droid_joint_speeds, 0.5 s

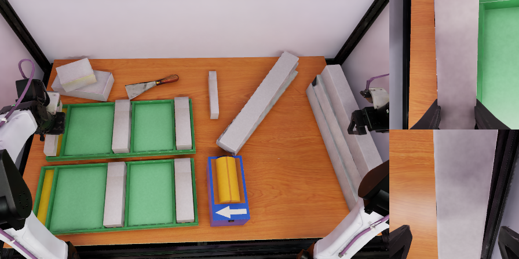R joints -30 120 120 -86 -6 -36, 368 -499 174, 12 5 -99, 10 -99 -4, 77. L joints 15 109 76 -33 -8 14, 421 442 75, 36 24 -90, 9 -97 -22, 24. Camera -6 1 870, 47 -2 -88, 0 -100 2

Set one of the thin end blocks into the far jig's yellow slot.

[0.00, -0.03, -0.31, 0.30, 0.01, 0.02, 0.12, -0.01, 0.02, -0.07, 0.07, -0.02, -0.02, 0.81]
